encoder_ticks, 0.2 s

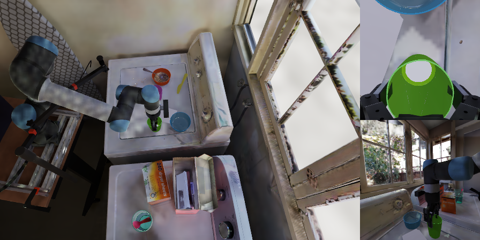R joints -194 -62 89 -116 -91 -14, 658 -34 80, -3 -1 -100, 0 -100 1, 67. Camera 754 -605 1220, 3 45 -89, 100 -7 0
-162,1347,3057,730,1012,1886,67

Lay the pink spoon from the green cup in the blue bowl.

-163,1345,3055,733,1013,1888,85
